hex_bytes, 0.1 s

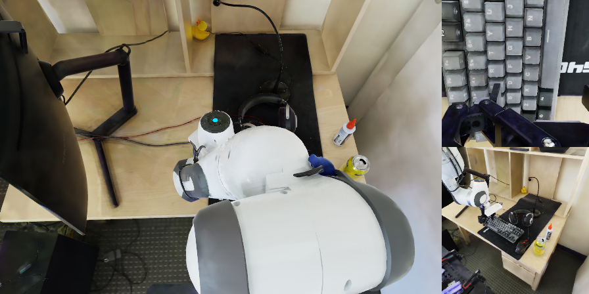R -15 897 343, 0 100 0, -6 0 -100, 89. Camera 936, 0 89 45, 100 0 0

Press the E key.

7FF7FE819800800800000
